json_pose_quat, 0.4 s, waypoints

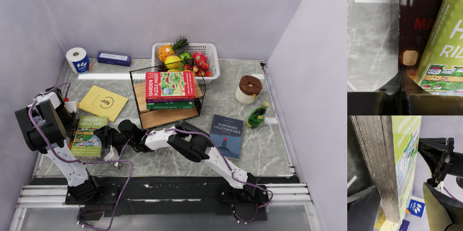R 250 307 47, -5 95 -32, -2 32 95, 65. L 267 448 29, -1 -1 -100, 4 -100 1, 0. Camera -187 9 973, 51 -3 -86, -2 -100 3
{"right": {"position": [0.250, 0.307, 0.047], "rotation": [0.015, 0.021, -0.813, -0.582], "gripper": 0.065}, "left": {"position": [0.267, 0.448, 0.029], "rotation": [0.007, 1.000, 0.019, -0.006], "gripper": 0.000}}

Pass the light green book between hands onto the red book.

{"right": {"position": [0.254, 0.307, 0.067], "rotation": [0.013, 0.020, -0.801, -0.598], "gripper": 0.064}, "left": {"position": [0.267, 0.450, 0.041], "rotation": [0.005, 1.000, 0.019, -0.004]}}
